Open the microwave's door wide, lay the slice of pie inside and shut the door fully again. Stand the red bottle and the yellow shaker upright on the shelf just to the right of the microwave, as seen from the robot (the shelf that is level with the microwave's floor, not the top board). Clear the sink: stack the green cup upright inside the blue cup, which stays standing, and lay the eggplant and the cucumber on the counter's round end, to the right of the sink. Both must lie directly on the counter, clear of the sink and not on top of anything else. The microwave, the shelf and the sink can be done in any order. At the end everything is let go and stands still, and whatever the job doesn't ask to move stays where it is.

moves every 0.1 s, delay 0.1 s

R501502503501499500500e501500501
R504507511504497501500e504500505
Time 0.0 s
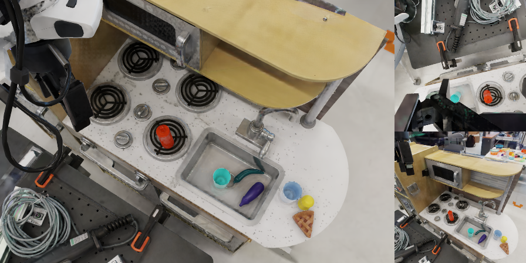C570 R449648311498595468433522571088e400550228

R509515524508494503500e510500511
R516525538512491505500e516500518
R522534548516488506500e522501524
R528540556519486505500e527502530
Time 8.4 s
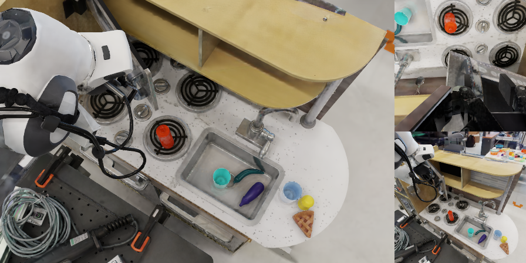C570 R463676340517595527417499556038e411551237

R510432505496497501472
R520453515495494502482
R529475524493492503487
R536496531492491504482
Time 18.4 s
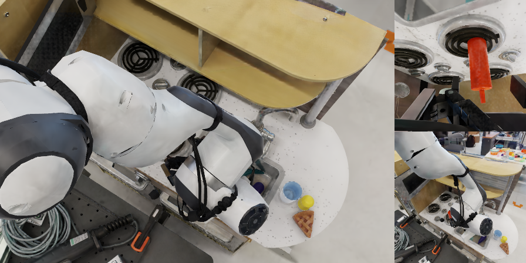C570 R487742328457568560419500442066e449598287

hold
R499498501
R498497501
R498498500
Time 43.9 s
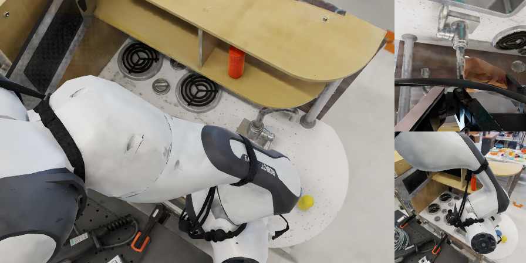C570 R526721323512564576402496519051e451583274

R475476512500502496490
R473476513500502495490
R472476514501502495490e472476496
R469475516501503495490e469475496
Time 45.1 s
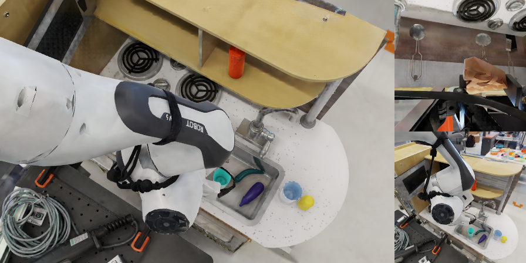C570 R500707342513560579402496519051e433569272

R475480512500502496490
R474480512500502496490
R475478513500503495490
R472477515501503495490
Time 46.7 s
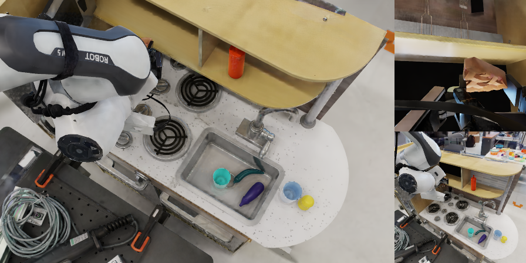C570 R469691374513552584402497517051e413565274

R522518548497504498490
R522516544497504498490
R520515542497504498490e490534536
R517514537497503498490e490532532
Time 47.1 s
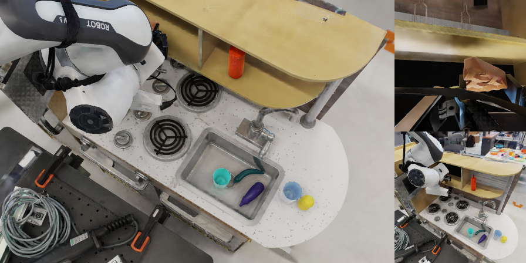C570 R472694387514553584402498518051e411572283

R515513531497503498490
R514511526497503498490
R513509522497503498490
R513507518498502498490
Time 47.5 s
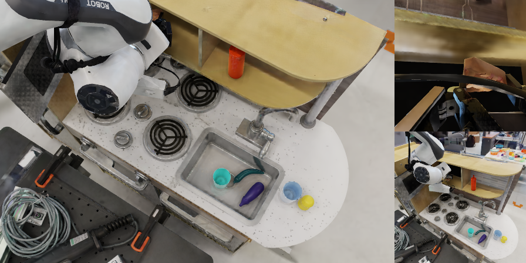C570 R474697395515553583402498519051e410578289

R511508515498502498490
R510509511498502498490
R510510508497502499490
R509510505497502499490
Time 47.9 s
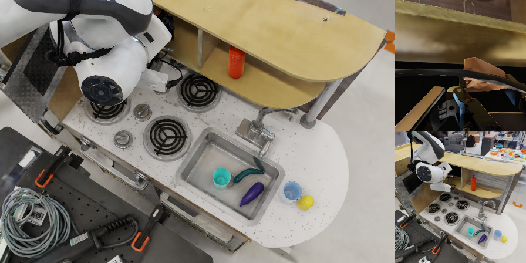C570 R475698398515553583402498519051e410581291

R508510504498502499490
R508510502498502498490
R508509502498502498490
R507506502
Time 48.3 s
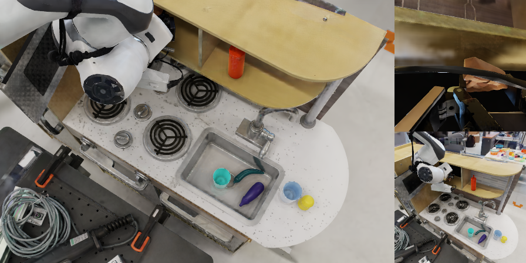C570 R475700399515554583402498519051e410583293

R507504502
R507503502
R507502502
R507502501
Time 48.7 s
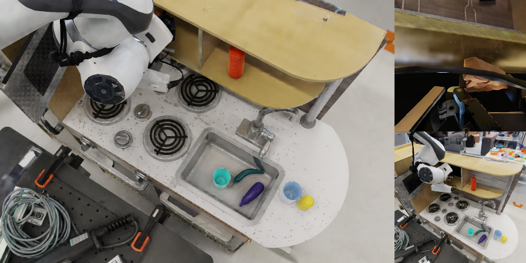C570 R475701399515554583402499519051e410584293

R507502501
R505502501499502499522
R503501500500501499522
R500501500500500500522
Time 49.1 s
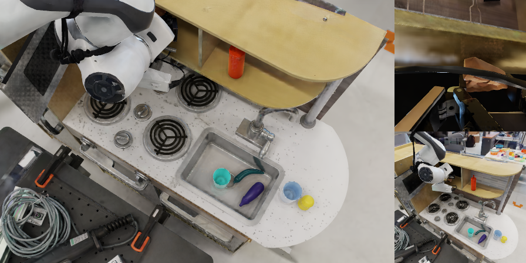C570 R477701399517555582402500521057e410584294

R499500500500500500516
R499499500500500500508
hold
hold
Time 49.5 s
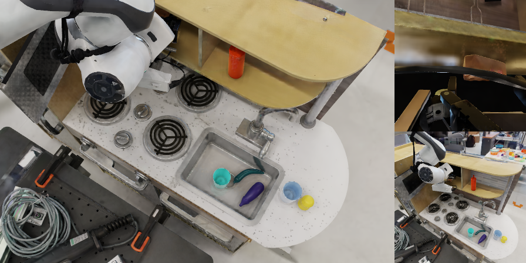C570 R477701399517555582402500521073e409585294

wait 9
R497497486
R494495474
R490493460
R486490452
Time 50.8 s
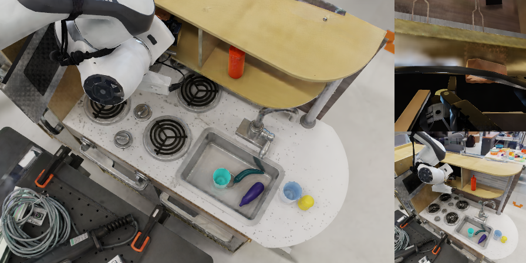C570 R477703395519556581403500523073e409583293

R482486448502498499500
R483485458503497499500
R483484457504496499500
R483484456504496499500e493471472
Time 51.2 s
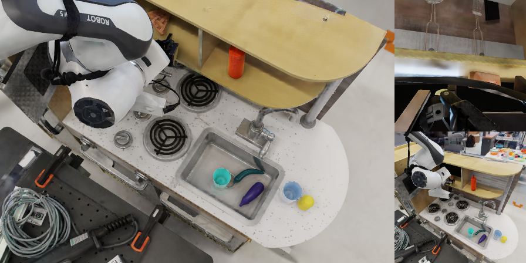C570 R475702383519558579403500524073e408577288

R483484451504496499500e492471470
R484486460503496499500
R489488461503495499500
R497490460502493499500
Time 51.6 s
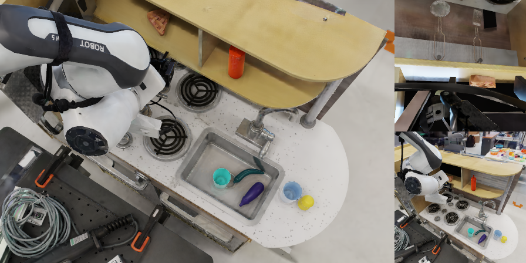C570 R474701371519558579403500523073e406572283

R504491456501491499500
R504490465502492499500
R511491470502491499500e512490487
R517493473501489500500e514495493
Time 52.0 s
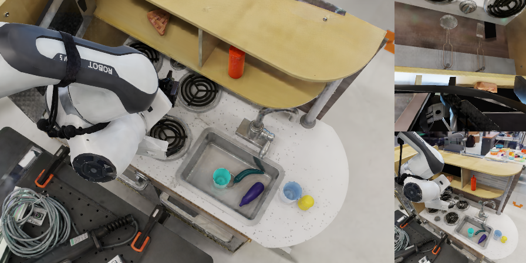C570 R477702358516559579402501519073e408569280

R524497472500487500500
R520499479500490501500
R523504479500490501500
R525507479498490501500
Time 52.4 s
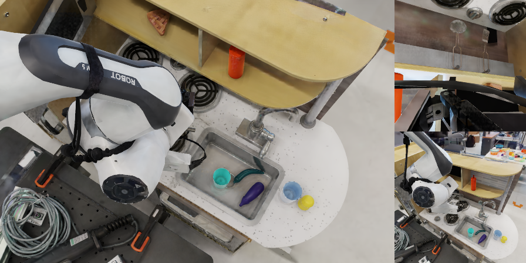C570 R485701351510561579401503511073e412568279

R529510477497488502500
R526508483498490502500
R529509483498490502500
R530511482497490501500
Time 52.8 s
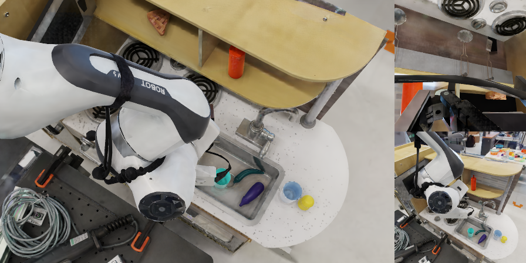C570 R493703344504563577400503503073e417571280

R533512479496489502500
R527510484497490502500
R528512483497490502500
R529513481497490502500
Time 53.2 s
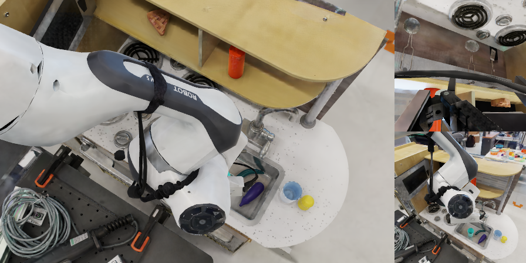C570 R503705337499566575400503495073e423575283

R532515478497489502500
R526513482497491503500
R527516481497491503500
R527518480497491503500e534525503
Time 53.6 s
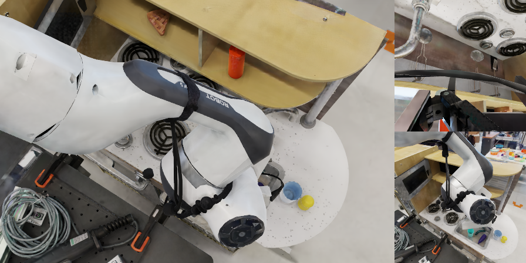C570 R512708331494569572401504488073e431580285

R530520478497491503500e538527501
R524517482498493503500
R525519482499493503500
R525521482499493503500
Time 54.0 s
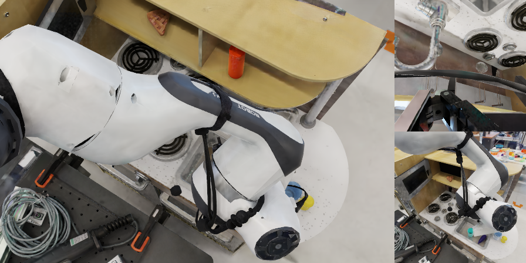C570 R523712323491572569401503483073e440587286

R528524480499492503500
R521522484500493503500
R522525482500494503500
R523527481501494503500
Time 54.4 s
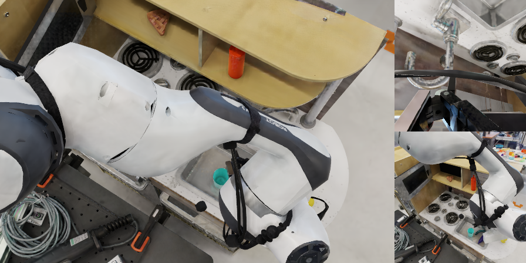C570 R532716317489573568402503481073e447594286

R525529479501494503500
R519525483501494503500
R520526482501494503500
R522527482501494503500e535530480
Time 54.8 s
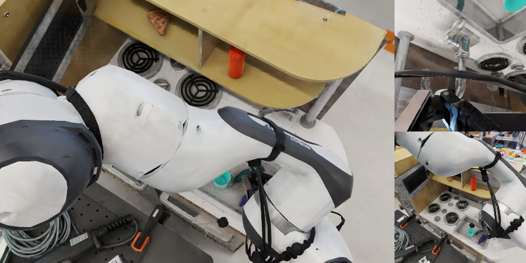C570 R540722312488573567402502480073e454601284

R525529480501494503500e537533476
R519524483502494503500
R521525481502495503500
R522526481502495503500
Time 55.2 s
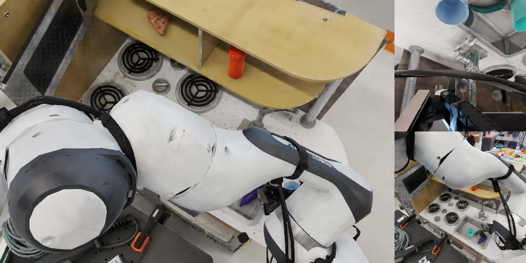C570 R549728306487574566402502478073e462609280

R524529480502495503500
R517526484502495503500
R518528482502495504500
R520528481501495504500
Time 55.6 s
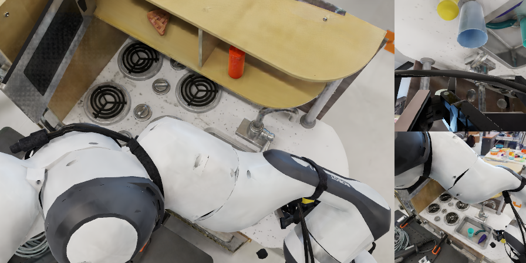C570 R558735299487574566403503477073e470618273

R523529480501495505500
R518526483502496505500
R515525485502496505500
R511523487502497505500
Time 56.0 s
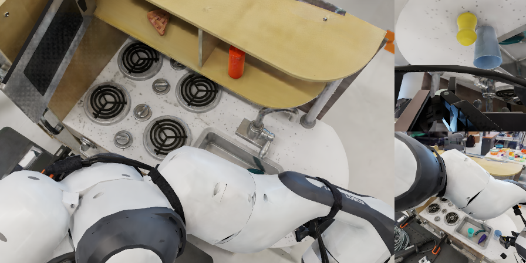C570 R566740294486575565403504475073e475627267

R508520489502497505500
R506518491502497505500e514526467
R503516492502497505500e512523468
R502513493502497505500
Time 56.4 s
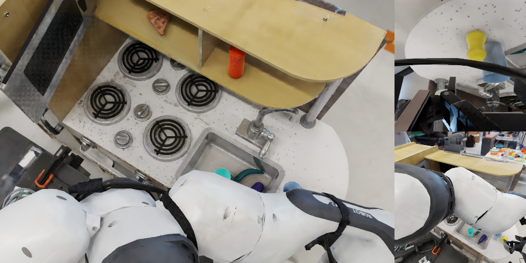C570 R571745291484574565404503474073e479634260

R503511493501498504500
R502512494501498504500
R500512495501498504500
R499513495501499504500
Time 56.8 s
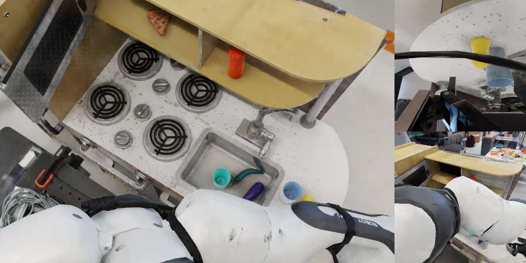C570 R574746289484574565404503473073e480638255

R497512495501499504500
R495510495501499504500
R493508496501499504500
R492507497501499504500
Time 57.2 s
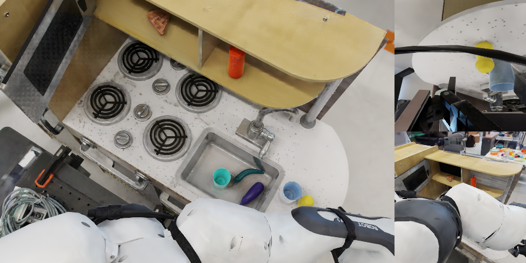C570 R575747288484574565404503473073e481641253

R491506497501499504500
R492505498501499503500
R494503498502499503500
R496501499e502500493
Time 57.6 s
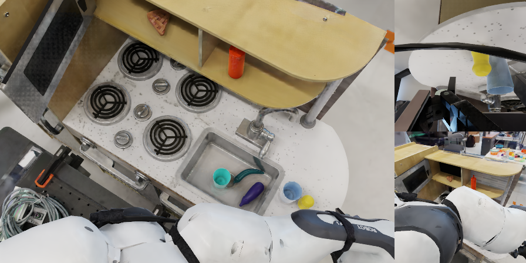C570 R574749288482574565404501473073e481642251

R498499500
R500498501
R501497501
R500498502
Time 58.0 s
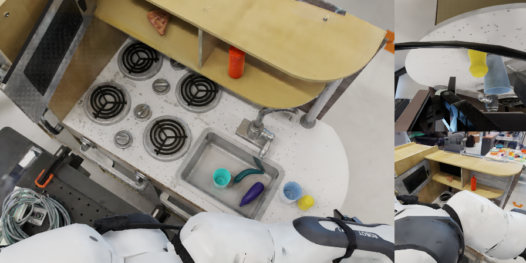C570 R573749287481573566404499472073e482643249

hold
hold
hold
hold
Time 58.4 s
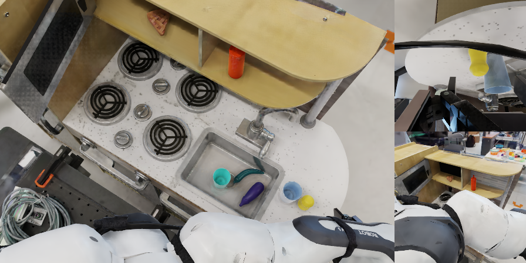C570 R573749288480573566404499472073e482643250

hold
R497510509
R493520519
R494521518
R495526518
R496527516497500498500
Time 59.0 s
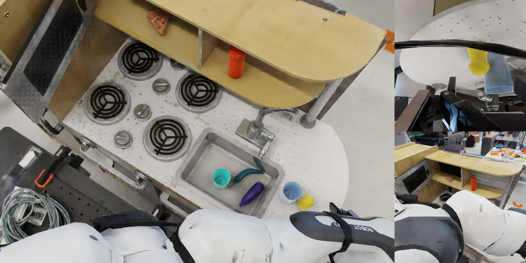C570 R571751292479571567404499472073e481644251

R498526514498501498500
R500523513
R502520510e499515494
R503517508e499514493
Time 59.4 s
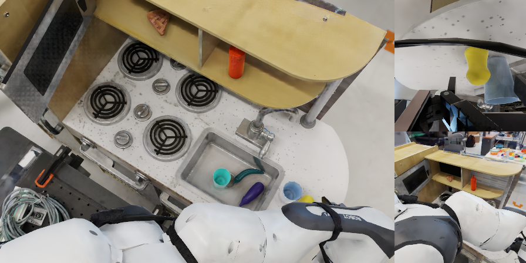C570 R568757297479572566404498472073e480646252

R504514505
R506510501
R506509498
R506509497
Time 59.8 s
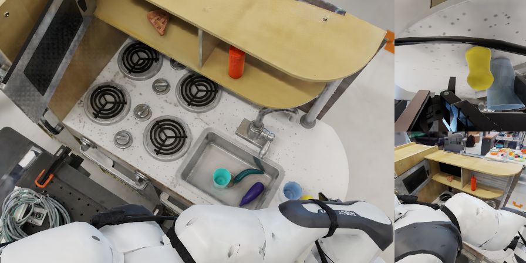C570 R568758299479572566404499472073e480648252

R506509497
R505509497
R505509497499500498460
R504508498499500499460
R503506499499500499460
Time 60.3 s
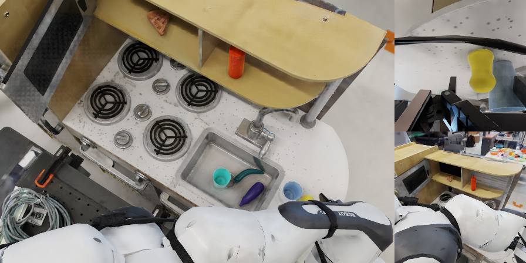C570 R569760299480573566404499472062e480649251

R502503499499500499460
R501501500500500500460
R500499500500500500460
R500498500500500500466
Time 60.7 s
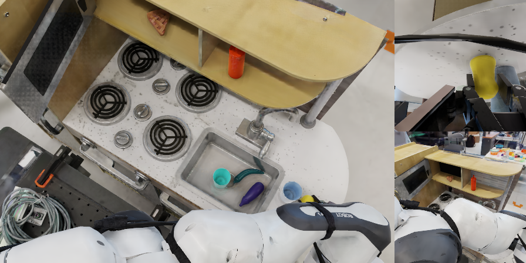C570 R570761299481573566404500472030e480651250

R499499499500500500470
R499499499500500500470
R499499499500500500470
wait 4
R500489499
R502479498
R504459497
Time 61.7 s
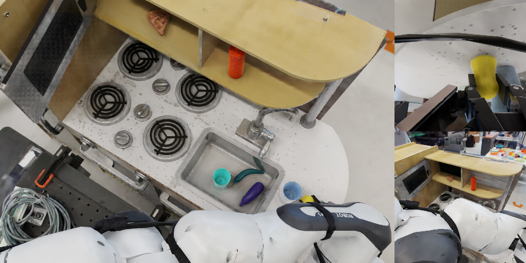C570 R570760298481573566404500473030e480650251

R504442497
R499450499e504449510
R494465501e502460507
R489482502501498502490
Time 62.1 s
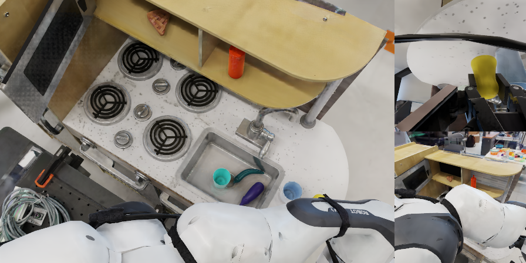C570 R574747297483574565404501473030e481641252

R488493503
R490498502
R493498501
R496496501
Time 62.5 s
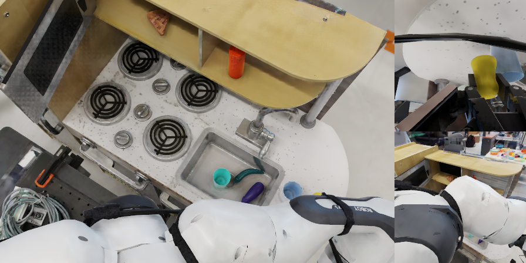C570 R571747297481574565404499473030e481637253

R499495501
R501495500
R501497500
hold
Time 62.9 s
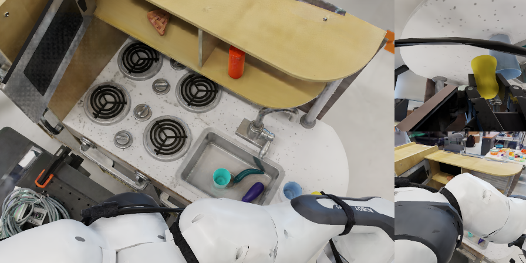C570 R571745298481573565404500472030e481635253

hold
hold
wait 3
R491487506500505500490
R487483508500507500490
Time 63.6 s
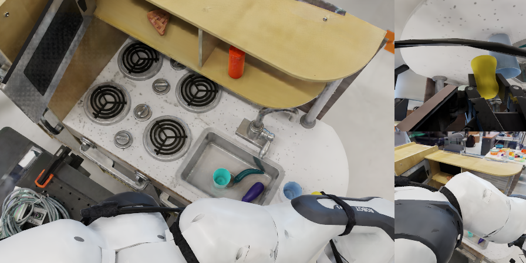C570 R571745298481573565404500472030e481632255

R474466517500513500490
R464451524500517499490
R453439528500521499490
R440437523499524501490
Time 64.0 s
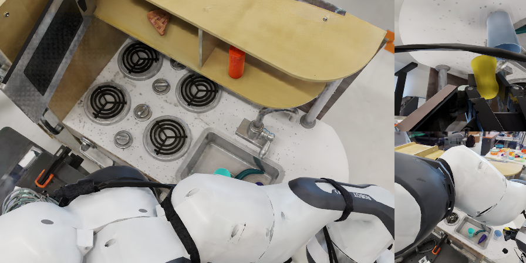C570 R568735305488572568402502480030e477621261

R439465501498520505490
R425481485497522509490
R425486479497525510490
R438463495499526505490e448424492
